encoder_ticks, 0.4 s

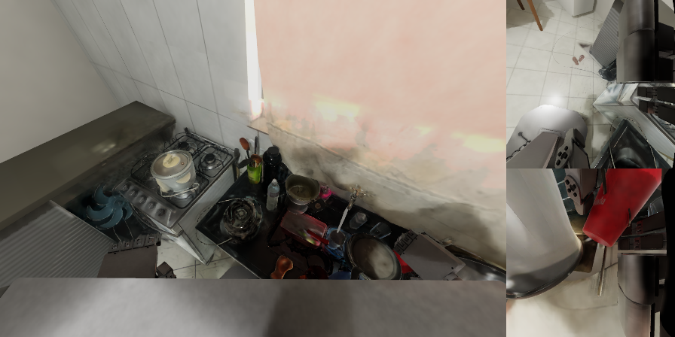R joints 93 -27 5 53 -109 -64 -59, 222 -692 156, 11 -89 -45, -94 5 -33, 74, tips -105 -33 154, -145 -113 150, -121 -132 152, -51 -80 42, -34 -101 42. L joints -29 -87 -43 131 118 -58 106, 139 325 270, -21 12 -97, 51 86 0, 129, tips -106 23 157, -177 161 136, -153 183 138, -46 83 41, -29 103 40. Torso joints 141. Base. Camera 36 1 915, 66 1 -76, 1 -100 -1
3103,1741,2108,2652,810,1324,1374,74,-105,-33,154,-145,-113,150,-121,-132,152,-51,-80,42,-34,-101,42,1719,1059,1562,3534,3391,1394,3255,129,-106,23,157,-177,161,136,-153,183,138,-46,83,41,-29,103,40,141,0,0,2048

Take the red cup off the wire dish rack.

3103,1741,2109,2652,811,1324,1372,40,-104,-28,156,-140,-108,143,-104,-114,144,-52,-80,41,-35,-101,42,1719,1059,1562,3534,3391,1394,3255,128,-106,24,157,-176,160,136,-153,182,138,-47,84,40,-29,103,40,141,0,0,2048
